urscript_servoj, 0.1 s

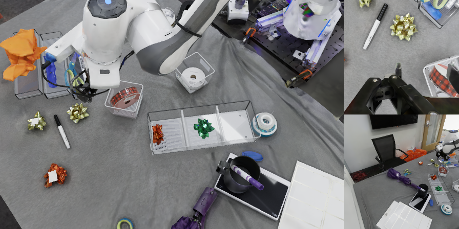R joints -2 42 -14 -90 0 145 -117, 736 -208 151, 20 -22 -96, -96 -26 -14, 67. Camera 863 257 863, -30 -34 -89, -75 66 0
servoj([-0.0324, 0.7385, -0.2499, -1.5634, -0.0008, 2.5262, -2.0357])
rq_move(60)

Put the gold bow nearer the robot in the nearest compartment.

servoj([-0.0876, 0.9019, -0.2265, -1.3318, -0.0385, 2.4516, -2.1677])
rq_move(61)
